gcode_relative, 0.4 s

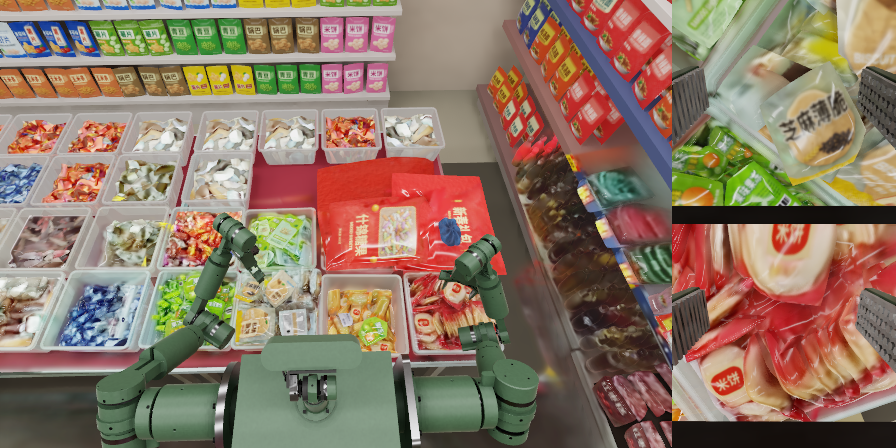R 383 -455 216, 5 -2 -100, -43 -90 0, 82. L 480 239 205, 5 -6 -100, -76 -65 0, 82. Camera -114 -35 1403, 55 -1 -83, -3 -100 0

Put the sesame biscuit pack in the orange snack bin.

T1 G91 G1 X0.0 Y0.0 Z0.0 A0.0 B0.0 C0.0 S85.2
T2 G91 G1 X-15.9 Y5.7 Z-3.0 A1.0 B1.1 C8.9 S77.3
